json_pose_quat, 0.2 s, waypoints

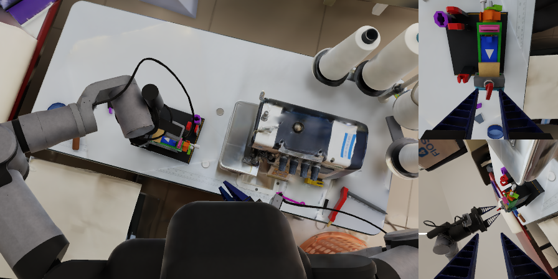R 196 -42 185, 80 58 -12, -34 28 -90, 37. L 358 172 150, 0 -3 -100, -94 33 -1, 35. Camera 145 -1 1159, 18 0 -98, 0 -100 0
{"right": {"position": [0.196, -0.042, 0.185], "rotation": [0.642, -0.577, 0.478, -0.163], "gripper": 0.037}, "left": {"position": [0.358, 0.172, 0.150], "rotation": [0.006, 0.579, -0.815, 0.011], "gripper": 0.035}}

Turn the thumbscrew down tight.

{"right": {"rotation": [0.642, -0.577, 0.479, -0.163], "gripper": 0.038}, "left": {"position": [0.359, 0.172, 0.151], "rotation": [0.001, 0.739, -0.674, 0.010], "gripper": 0.036}}
